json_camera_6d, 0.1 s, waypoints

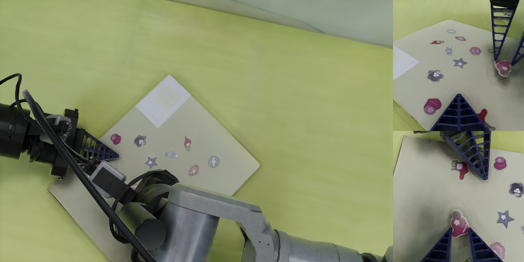R -108 112 777, -40 -7 92, 56 -81 18, 22. L -153 45 814, 92 23 33, -14 95 -26, 0. Camera 823, 0 -27 -96
{"right": {"position": [-0.108, 0.112, 0.777], "rotation": [-0.725, -0.588, -0.357, 0.563, -0.806, 0.183], "gripper": 0.022}, "left": {"position": [-0.153, 0.045, 0.814], "rotation": [0.377, -0.193, -0.906, -0.143, 0.954, -0.263], "gripper": 0.000}}

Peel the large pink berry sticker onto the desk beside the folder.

{"right": {"position": [-0.108, 0.111, 0.775], "rotation": [-0.735, -0.578, -0.354, 0.551, -0.814, 0.182], "gripper": 0.000}, "left": {"position": [-0.153, 0.045, 0.814], "rotation": [0.381, -0.195, -0.904, -0.138, 0.954, -0.265], "gripper": 0.000}}
